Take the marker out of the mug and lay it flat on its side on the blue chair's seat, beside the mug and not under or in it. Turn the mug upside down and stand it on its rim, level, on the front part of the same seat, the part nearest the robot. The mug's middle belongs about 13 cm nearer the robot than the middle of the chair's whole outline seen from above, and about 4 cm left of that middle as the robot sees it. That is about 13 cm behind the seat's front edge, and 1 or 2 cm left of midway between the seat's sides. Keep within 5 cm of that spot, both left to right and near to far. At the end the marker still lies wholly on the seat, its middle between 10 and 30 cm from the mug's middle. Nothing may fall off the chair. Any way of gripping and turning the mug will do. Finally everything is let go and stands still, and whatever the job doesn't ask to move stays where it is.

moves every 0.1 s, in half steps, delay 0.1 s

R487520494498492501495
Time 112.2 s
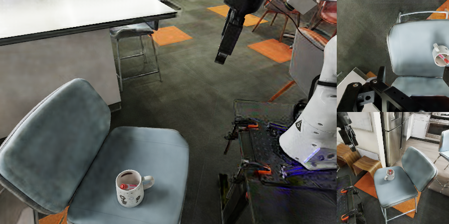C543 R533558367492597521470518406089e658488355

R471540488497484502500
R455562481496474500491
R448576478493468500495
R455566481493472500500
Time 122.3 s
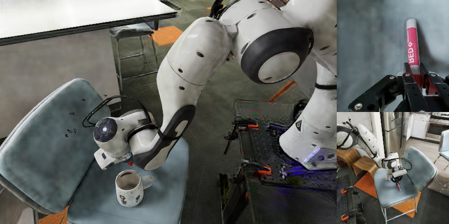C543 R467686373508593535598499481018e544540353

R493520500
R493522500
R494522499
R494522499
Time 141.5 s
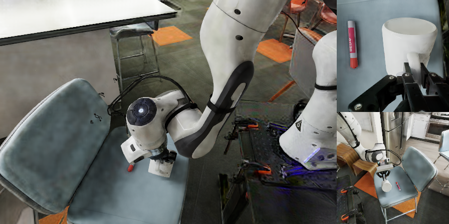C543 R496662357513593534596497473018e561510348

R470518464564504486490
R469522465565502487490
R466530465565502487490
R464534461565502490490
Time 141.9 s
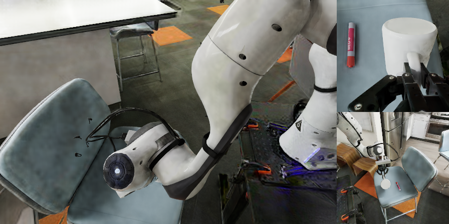C543 R494664349521579558596495472018e558524334

R463544460558502492490
R463550460552500496490
R466542472538500500490
R465542477530500502490
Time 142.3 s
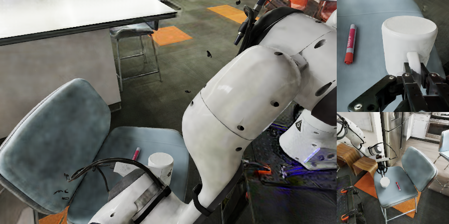C543 R493670342526562574596494472018e555542323

R467538485524502504490
R468534490520504506490
R471524495514504508490
R475522497511504507490
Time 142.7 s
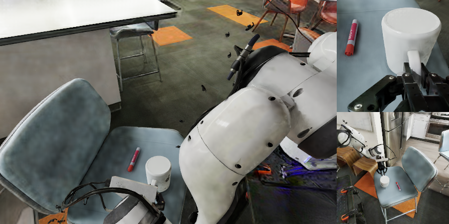C543 R491675338526556578596495472018e555555320

R477518498510504508490
R478516499507504507490
R481514500507502507490
R481514500507502507490
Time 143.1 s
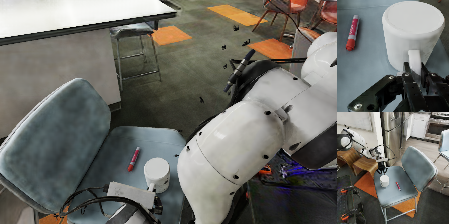C543 R490677337526555579596495472018e554561320

R481516500505502508490
R483520499504502507490
R483520499504502507490
R484518501503502508490
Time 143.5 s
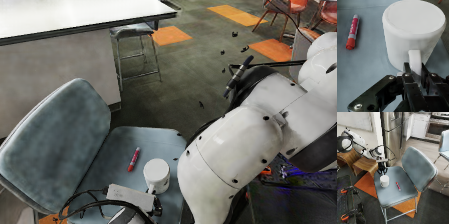C543 R490678336527554580596495471018e555564320

R484516501503502508490
R485516502503502508490
R483514503503502508490
R483514503503502508490
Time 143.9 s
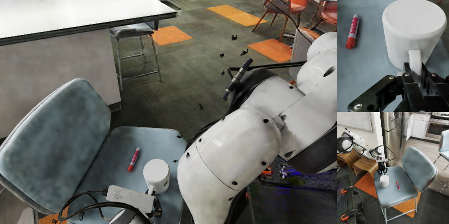C543 R489679336527554580596496471018e555565320

R483514503503502508490
R483514503503502508490
R484512505501502509490
R484512505501502509490
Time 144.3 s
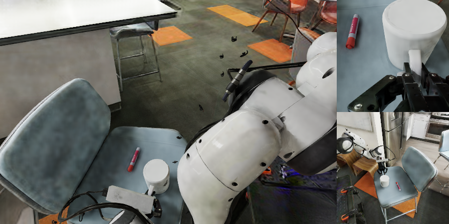C543 R489679336527554580596496471018e555566320

R484512505501502509490
R489508502501502509534
R496502500501502509534
R491486486501502509533
